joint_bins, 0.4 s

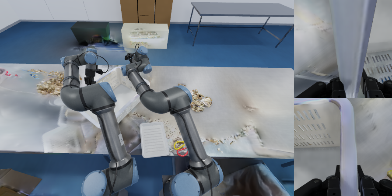R joints -65 -147 -39 -60 110 -23, 868 156 174, 20 47 -86, 80 -58 -13, 25. L joints -66 -140 -43 -111 112 57, 661 460 167, -49 19 -85, -58 -80 16, 25. Camera -67 -30 923, 65 1 -76, 2 -100 1

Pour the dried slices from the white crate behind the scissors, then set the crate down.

128 126 130 126 129 128 0 127 127 130 126 129 127 1
